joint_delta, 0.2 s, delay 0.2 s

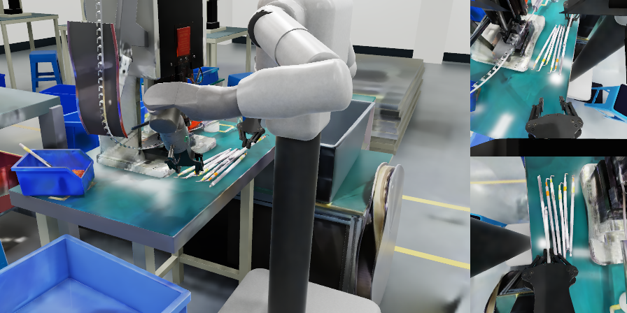R joints -8 45 -39 -134 -18 49 56, 169 -31 294, 1 54 -84, 100 -2 0, 7. L joints 74 46 -52 -124 -18 3 -70, 172 314 347, 20 -61 -77, -95 -32 1, 43. Camera -394 1215 818, 40 -83 -38, -90 -44 1

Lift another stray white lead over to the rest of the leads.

R600348316559386593513493 L500500500500500500500501
